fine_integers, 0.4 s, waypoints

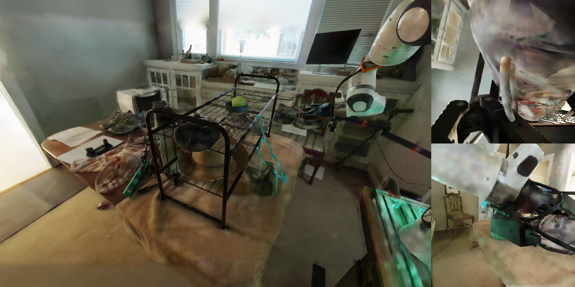R 462 -496 247, 92 -14 -36, 7 98 -19, 68. Camera 403 548 591, 43 -74 -52, -85 -52 2
46198,-49581,24676,-562,19405,-2373,6782

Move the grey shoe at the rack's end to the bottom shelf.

64012,-48515,23437,-561,19460,-2426,2873
